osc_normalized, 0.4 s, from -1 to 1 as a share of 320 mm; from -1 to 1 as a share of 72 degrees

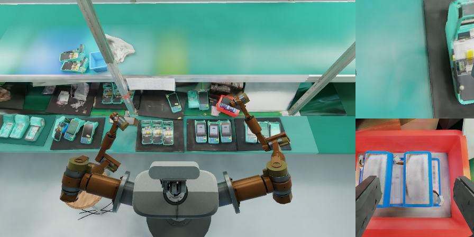R 613 -391 127, 51 -26 -82, -46 -89 -1, 46. L 441 331 144, 30 -2 -95, -9 -100 -1, 76. Camera -137 -21 1327, 46 2 -89, 1 -100 -1

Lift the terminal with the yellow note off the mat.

[0.052, 0.080, -0.004, 0.015, -0.007, 0.037, -0.08, 0.000, 0.000, 0.000, 0.000, 0.000, 0.000, -0.82]
